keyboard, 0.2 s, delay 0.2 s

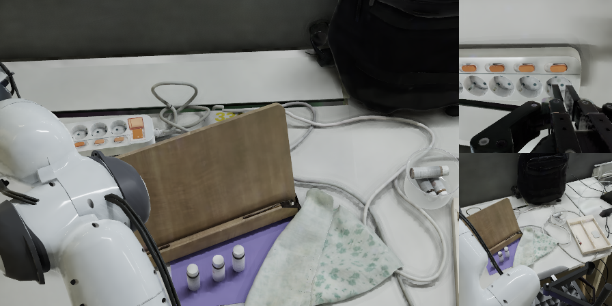R -450 1274 885, 16 96 23, -99 17 -3, 11. Camera 1365, 0 83 55, 100 0 0

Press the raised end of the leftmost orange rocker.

> d1 r2 s2 i1 z60
